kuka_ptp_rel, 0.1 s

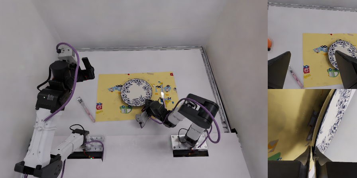R joints 53 98 16 48 9 -85, 258 -66 35, 62 56 -55, 40 38 84, 6. L joints -12 53 75 -43 -8 -13, 279 257 375, 93 -7 -37, -1 -99 16, 91. Camera -159 16 960, 49 0 -87, -2 -100 -1

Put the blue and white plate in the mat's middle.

R: PTP_REL {A1 0.02, A2 0.09, A3 -0.04, A4 0.20, A5 0.17, A6 0.09}
R: GRIP(0.0)
